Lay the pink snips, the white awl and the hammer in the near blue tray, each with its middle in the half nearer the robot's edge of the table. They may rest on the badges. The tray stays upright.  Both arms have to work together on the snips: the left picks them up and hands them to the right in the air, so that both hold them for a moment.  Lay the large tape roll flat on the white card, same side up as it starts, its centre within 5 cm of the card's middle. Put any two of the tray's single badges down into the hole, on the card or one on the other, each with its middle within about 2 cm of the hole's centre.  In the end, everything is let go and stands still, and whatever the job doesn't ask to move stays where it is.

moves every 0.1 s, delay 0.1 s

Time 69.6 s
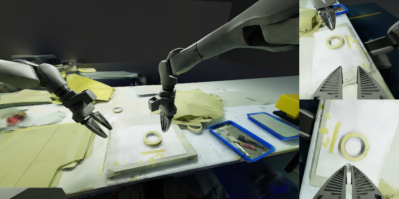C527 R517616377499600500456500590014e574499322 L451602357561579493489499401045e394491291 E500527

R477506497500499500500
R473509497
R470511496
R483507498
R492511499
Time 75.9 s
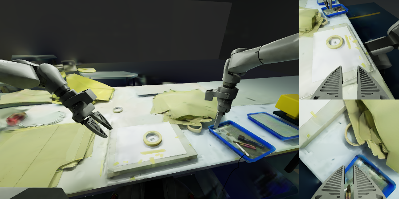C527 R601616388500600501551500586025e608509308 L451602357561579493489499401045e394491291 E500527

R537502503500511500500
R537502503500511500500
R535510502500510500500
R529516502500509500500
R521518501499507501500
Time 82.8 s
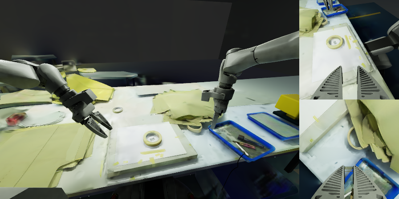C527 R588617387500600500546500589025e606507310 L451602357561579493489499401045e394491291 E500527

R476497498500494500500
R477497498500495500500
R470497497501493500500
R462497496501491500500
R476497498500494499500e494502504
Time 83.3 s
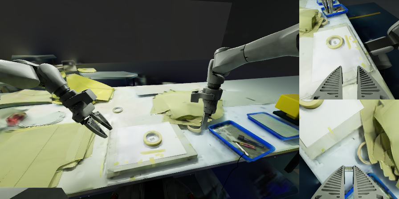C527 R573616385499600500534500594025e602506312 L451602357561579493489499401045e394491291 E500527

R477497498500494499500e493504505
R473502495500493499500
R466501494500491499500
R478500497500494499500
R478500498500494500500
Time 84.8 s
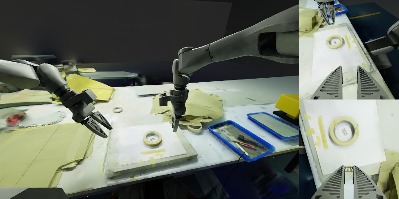C527 R530615379499600499499501600025e584507321 L451602357561579493489499401045e394491291 E500527

R477500498501493499500
R477500498501493499500
R470499498500492500500
R462499497500490500500
R477500499501494500500
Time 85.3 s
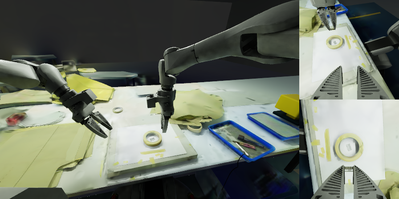C527 R515615377499600499486501599025e575508324 L451602357561579493489499401045e393491291 E500527

R478505499501494500500
R475510499501493499500
R472511498500493499500
R483515498500495500500
R493516500
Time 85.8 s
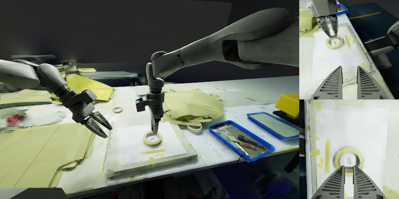C527 R504620376499600499476500597025e566511325 L451602357561579493489499401045e393491291 E500527

R498516501
R499509502
R500507502
R501508503
R502509503
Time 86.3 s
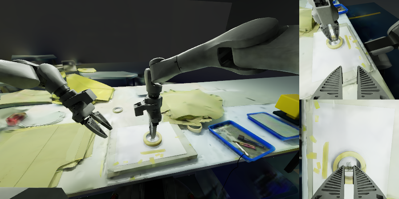C527 R503625376498600499476500597025e565515326 L451602357561579493489499401045e393491291 E500527

R502505503
R502505502
R502506503
R502506502
R502504503
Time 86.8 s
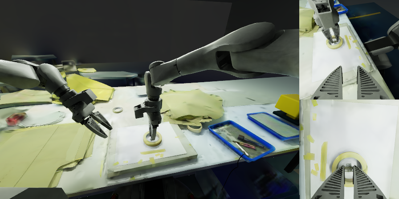C527 R503628375498600499476500597025e565516326 L451602357561579493489499401045e394491291 E500527

R502503503
R502503503
R502502503
R502501503
R502500503
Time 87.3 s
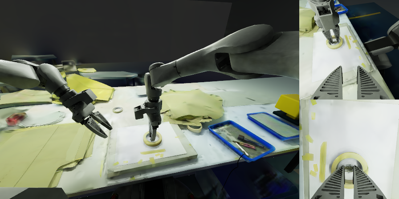C527 R503629375498600499476501597025e565517326 L451602357561579493489499401045e394491291 E500527

R502500503
R502500502
hold
hold
hold
R500500500500500500514
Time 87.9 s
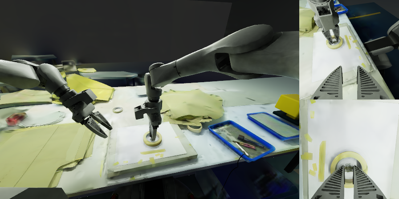C527 R503629376499600500476500597025e565517326 L451602357561579493489499401045e393491291 E500527

R500500500500500500510
R500500500500500500505
hold
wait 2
R501485500
R501470500
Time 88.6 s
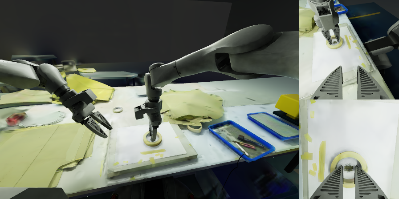C527 R504628376499600500475500597034e567515325 L451602357561579493489499401045e393491291 E500527

R511457499
R520452496500501502500
R529463494
R533477494499501503500
R533485492499500503500
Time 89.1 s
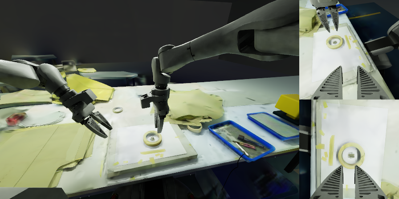C527 R515611374498600500475500597034e577504322 L451602357561579493489499401045e394491291 E500527

R533486493499500503500
R531486495499500503500
R527488496
R521490496500501502500
R511494497
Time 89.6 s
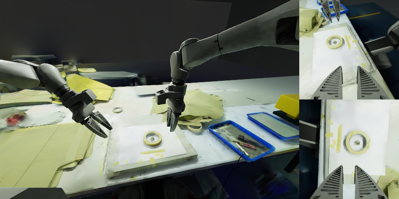C527 R529606371494600498476500597034e591500317 L451602357561579493489499401045e394491291 E500527

R509494498
R510495499500499501500
R511495499
R508495498
R507495498500500501500
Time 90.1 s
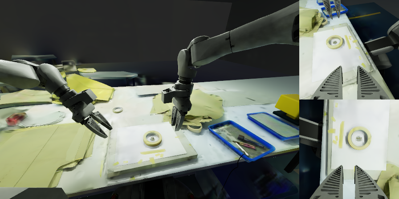C527 R533605371493600498475500597034e596499314 L451602357561579493489499401045e394491291 E500527

R507496498
R507497498e505492494
R507496498e504491495
R501495499
R498497498
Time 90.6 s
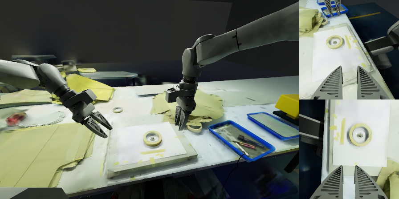C527 R537604371493600499475499597034e599497312 L451602357561579493489499401045e394491291 E500527

R498499498
R498499498
R498499498
R498499498
hold
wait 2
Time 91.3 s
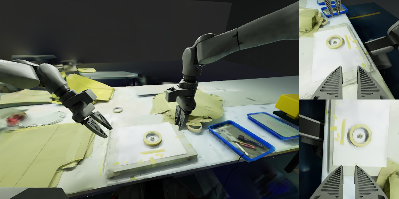C527 R537603370492600498475500597034e599497312 L451602357561579493489499401045e394491291 E500527

hold
hold
hold
hold
hold
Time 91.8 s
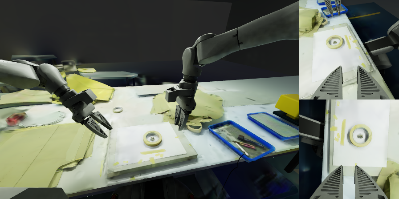C527 R537603370492600498475500597034e599496312 L451602357561579493489499401045e394491291 E500527

hold
hold
hold
hold
hold
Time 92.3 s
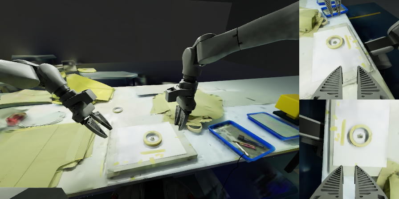C527 R537603370492600498475500597034e599496312 L451602357561579493489499401045e394491291 E500527

done
